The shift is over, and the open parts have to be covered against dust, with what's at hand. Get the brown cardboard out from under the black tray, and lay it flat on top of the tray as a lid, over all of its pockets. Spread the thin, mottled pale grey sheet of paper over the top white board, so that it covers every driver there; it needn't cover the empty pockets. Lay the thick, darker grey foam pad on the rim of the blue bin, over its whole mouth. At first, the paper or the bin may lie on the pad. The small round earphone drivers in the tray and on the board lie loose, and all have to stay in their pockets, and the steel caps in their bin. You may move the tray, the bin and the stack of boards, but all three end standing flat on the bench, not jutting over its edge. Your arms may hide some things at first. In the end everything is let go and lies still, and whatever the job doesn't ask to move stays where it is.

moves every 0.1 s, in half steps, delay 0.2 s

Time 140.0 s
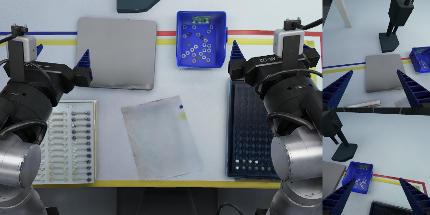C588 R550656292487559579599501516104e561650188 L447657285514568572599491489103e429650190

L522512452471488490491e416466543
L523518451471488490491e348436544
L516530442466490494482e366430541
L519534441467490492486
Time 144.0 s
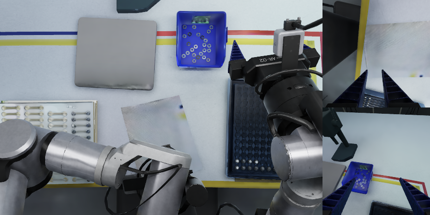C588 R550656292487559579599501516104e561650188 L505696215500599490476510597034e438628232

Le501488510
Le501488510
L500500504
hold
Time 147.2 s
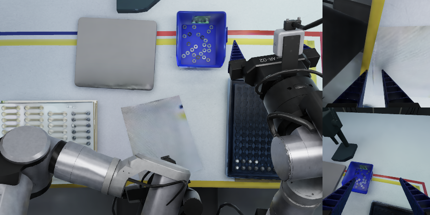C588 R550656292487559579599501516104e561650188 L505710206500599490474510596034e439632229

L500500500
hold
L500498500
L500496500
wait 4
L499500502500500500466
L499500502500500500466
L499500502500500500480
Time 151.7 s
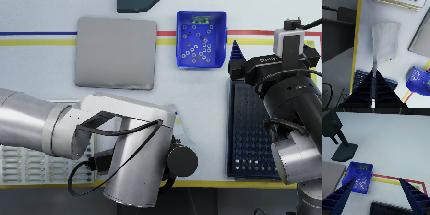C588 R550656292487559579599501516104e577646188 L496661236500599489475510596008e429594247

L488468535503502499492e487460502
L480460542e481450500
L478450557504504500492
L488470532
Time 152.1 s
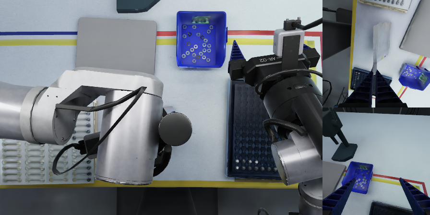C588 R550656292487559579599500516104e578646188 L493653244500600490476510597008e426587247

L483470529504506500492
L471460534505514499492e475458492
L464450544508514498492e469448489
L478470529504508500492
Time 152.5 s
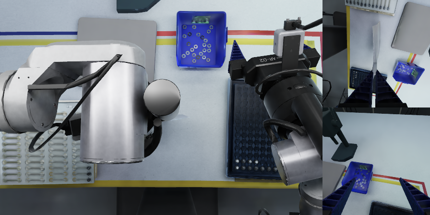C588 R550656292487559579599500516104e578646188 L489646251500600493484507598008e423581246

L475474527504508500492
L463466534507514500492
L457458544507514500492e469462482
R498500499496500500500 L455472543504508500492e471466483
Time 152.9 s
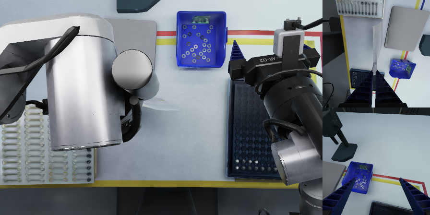C588 R550656292487559579599500516104e578645188 L483639258500600498492502600008e418574244

R497502498488502500500 L448484548504502500492
R497500501488502500500 L447490545500502500492
R496500500484502500500 L444496543
R497504498478504498500 L441500540
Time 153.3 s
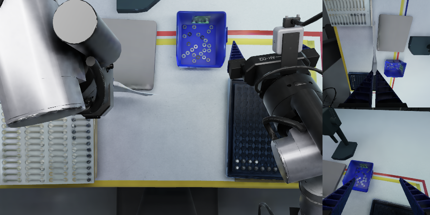C588 R549656292487564576599502515104e578645193 L473635268500600500498500600008e411570241

R495500501478504498500 L441504537e474490482
R493500500475502499495e512468570 L436508525e467488478
R492502498473502498495e519460570 L431510515
R498500499476504497500 L432514508
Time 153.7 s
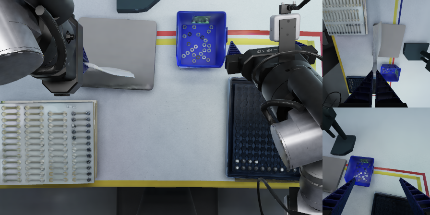C588 R548657291489576564599504512102e577641205 L460635275500600500498500600008e405570237

R494502499475504499500 L434518500
R494502499475504499500e541436560 L432520492
R498500499476502497500 L432522489
R498500499474502496495 L441528478
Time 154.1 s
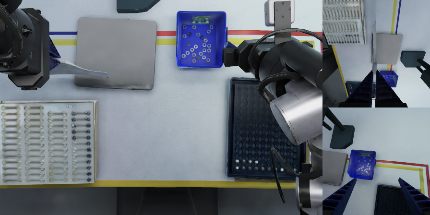C588 R546658291490586550599506509100e581632217 L446639276500600500497500600008e397570231

R495502497472504497495e519430553 L445534467
R498500499477504496500 L454532463
R498500499477504496500 L469530451497502501492
R496502495473504498500e494446541 L481530438496502500492
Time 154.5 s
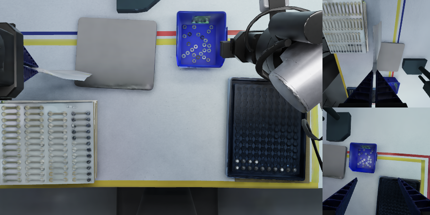C588 R545658290493594534600506506095e586619227 L434644271500600500497500600008e389570223

R498500499476504497500 L485530435493500500492
R491502499480504498500 L494526431491500499492
R481506496481504500500e482468526 L501524428491502499492
R480506495483504501500e483468525 L502522427490502501492
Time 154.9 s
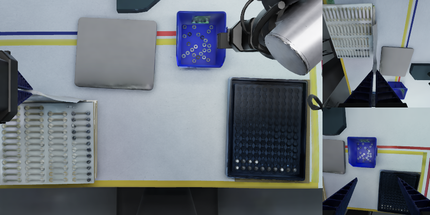C588 R543659290493598518600506503095e584611234 L431650259500600496497504600008e384570216

R491502499491502499500 L503514453493500500492
R475508499497502501495 L503518455494500499492
R451516496500504504495 L502528443491500499492
R440520495501502505500e490492508 L501534428490502501492
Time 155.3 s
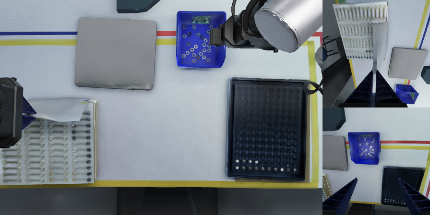C588 R539661289492599511600508500093e581607238 L432654248501600491498509600008e382569211

R467512497e508476507 L501520456495500501492
R466512498503500502500 L501524459493500500492
R445518498507504504500 L501536452491500499492
R430524493508502507500 L501544436488500500492
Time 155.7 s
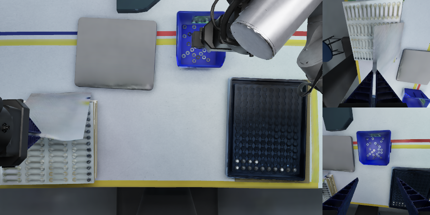C588 R529664289489599513599511498091e579607239 L432659238500599487498513599008e380570209

R460514493e495496504 L501528459493500500492
R460514493504500505500e497492505 L500530461494502499492e492518493
R449518500507502504500 L502542454494500499492
R431524494506502506500 L504548439491500499492
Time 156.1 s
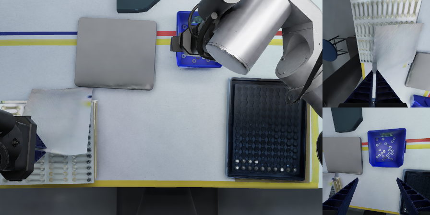C588 R518668288485597517599516496091e576609239 L432666229500598482498518598008e379572208

R459514494 L505530461
R460516493504500505500 L504532463496500500492
R445522498506502506500 L502544457496500500492
R432528489506502506500 L503552441491500499492
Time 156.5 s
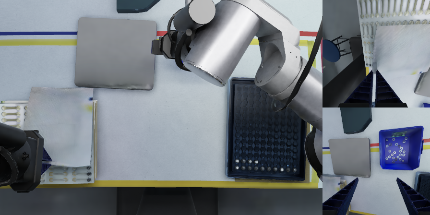C588 R508672288481596522598520495091e571611239 L432675221500598479498521598008e378576207

R461516495 L504532463
R469526493502500501500 L504532463
R457538498502502504500 L501544459
R450548491502502504500 L503550444
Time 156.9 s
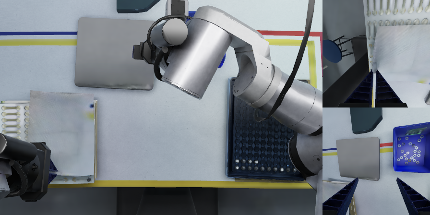C588 R497676288478594526597524495091e566615239 L432683214500597476498524597008e378581207

R466548494 L503538455
R478546494 L503526467
R486538496 L503518479
R489530496 L504514481
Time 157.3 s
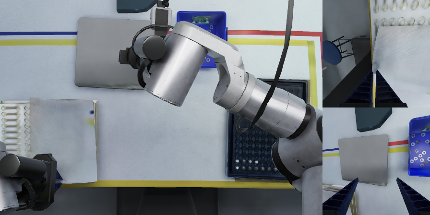C588 R488686286476593528596526495091e561619238 L432691205500597475498525597008e378585206

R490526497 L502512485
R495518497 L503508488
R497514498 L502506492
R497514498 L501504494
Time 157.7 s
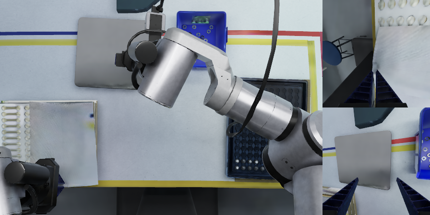C588 R486691286476593527596526494091e558621237 L432694203500597475498525597008e378587206

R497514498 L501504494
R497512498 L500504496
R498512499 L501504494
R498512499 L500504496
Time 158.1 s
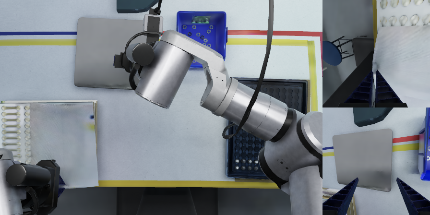C588 R484693286476593527596526494091e556622236 L432695202501597475498525597008e378588206

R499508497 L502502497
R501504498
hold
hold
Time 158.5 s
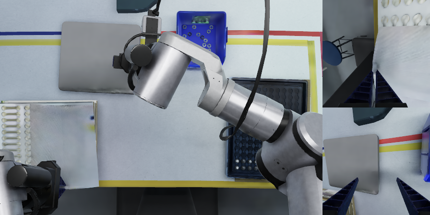C588 R484695286476593527596526495091e556622236 L433695201501597475498525597008e378588206

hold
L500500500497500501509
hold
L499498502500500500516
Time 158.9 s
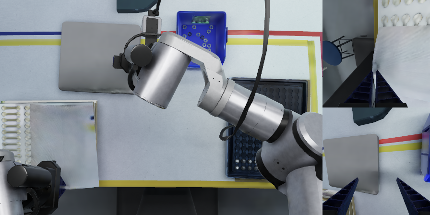C588 R484695286476593527596526494091e556623236 L433695201501597474498526596008e378588206

L499496502500500500516
L501476505500502500520
L502458508500502500512
L500446523504508498510
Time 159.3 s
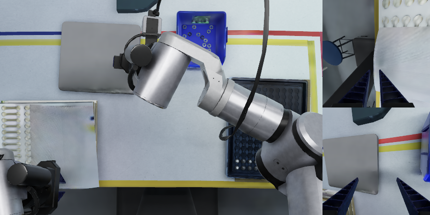C588 R484695285477593527596526494091e555623236 L432694201500597474498526596028e378586206

L500442535504514498500
Re505490508 L498460550508522498506
Re505488508 L499478560514530497500
L496488561514530497507
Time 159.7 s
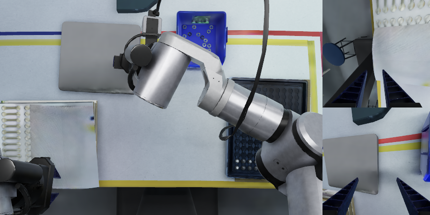C588 R484695285477593527596526494091e556622236 L432684208499597477508523597039e378581205

L495490562512532496505
L495492562512532496507
L497492563514532497505
L498492562513532494508
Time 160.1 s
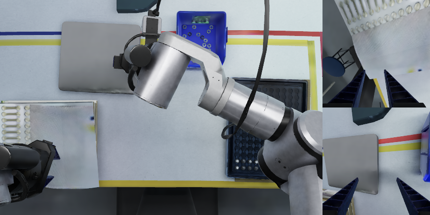C588 R484695285477593527596526494091e556621237 L431682221498599487532513594047e378579207

L497490563513532494506
L495490562514532497507
L498492562514532497505e500506500
R497500501 L497492563512532496507e500508500
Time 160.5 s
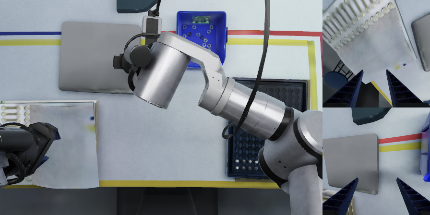C588 R484695285477593527596526494091e556621237 L430680233500600497555502583056e379578208

R496500502 L496492561512532496505
R492498502501500503500e501492505 L498492562513532494507
R486498503501498505500e501492505 L498494562513532494505
R487498506501498505500 L499502567512530496507
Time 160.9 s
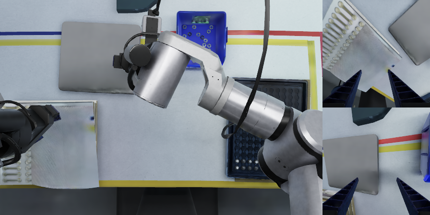C588 R483695286476593527596527494091e556621237 L430678246504600507575493566064e379579209

R485498505 L503510569512530496505
R484498507500500504500 L506520569512530496507
R484496507500500507500 L506526569512528496505
R491498507 L504522549508518495500
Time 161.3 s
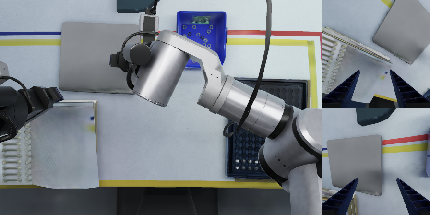C588 R480695287472592527595530495091e555620238 L430680260509598515588485545073e380581211

R489500503 L501522545507518497505
R486500503500500504500 L504528556509524496505
R488496504 L505524547507518497500
R491498504 L502524548507518497505
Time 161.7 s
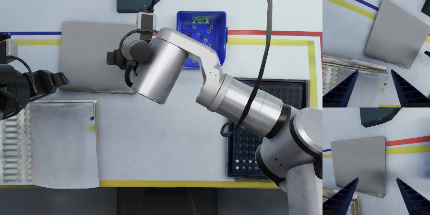C588 R478694288470591528594533495091e554620238 L432685271515597520594479527079e383586215

R489500503500500504500 L508526553508522495505e518540517
R488498504 L505522547507516497500e515538514
R492500505e499490506 L501518538505514496500
R492500502e500488507 L503516534504514498500
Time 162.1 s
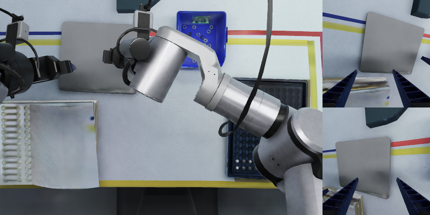C588 R476694289468590528594535495091e553620238 L433690281520595523597477512084e386592219

R495498504501500503500 L502514532505510499500
R498500503 L503508525504508498500
R499500502 L501506522502506497500
R497500501 L502506515501504498500
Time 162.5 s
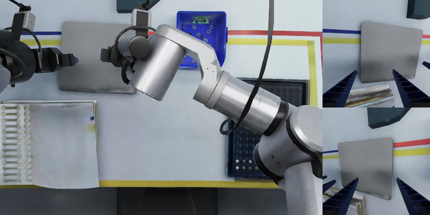C588 R475694289466590528593536495091e553619239 L433693287523594524597476501084e388597221

R496500500 L503504514503504499505
R496500500 L504502512503504499505
R495498501 L502502513501504498500
R495498501 L503502514502504497500
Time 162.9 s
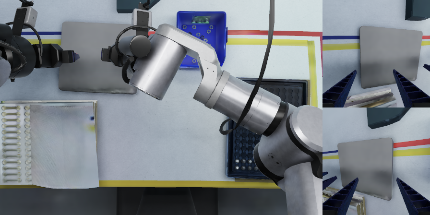C588 R474694289466590528593536494091e553619239 L433694290524594524597475498088e390598223

R496498502501498503500 L503504514501504498500
Re506490506 L503502507
Re504490505
hold
